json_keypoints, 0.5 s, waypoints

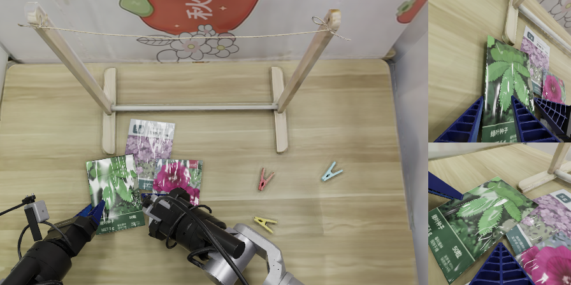R 303 90 8, 51 73 -46, 82 -57 1, 0. L 288 202 30, 70 -32 -64, 12 -82 55, 42. Camera 215 -70 954, 21 -2 -98, -7 -100 0
{"right": {"points": [242.1, 3.1, 63.8, 294.9, 95.9, 8.1, 311.3, 84.5, 8.2]}, "left": {"points": [204.8, 241.2, 107.2, 292.3, 176.8, 47.4, 284.5, 228.0, 13.1]}}

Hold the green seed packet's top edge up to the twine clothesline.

{"right": {"points": [238.9, 5.0, 62.4, 290.7, 98.0, 6.2, 307.2, 86.7, 6.2]}, "left": {"points": [202.6, 254.8, 117.3, 291.5, 176.8, 81.2, 286.3, 215.1, 35.4]}}
